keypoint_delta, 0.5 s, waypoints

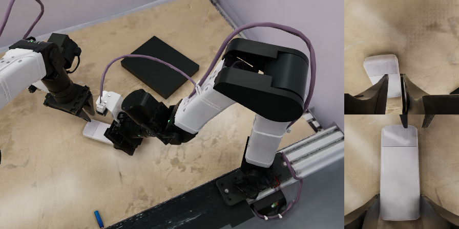R -156 709 360, -78 58 25, 31 1 95, 54. L -246 678 411, 0 100 5, 37 -5 93, 21. Camera 731, -1 86 52, 100 1 0

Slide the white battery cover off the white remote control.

R503506501512499549487496470 L498506496495503482501498489
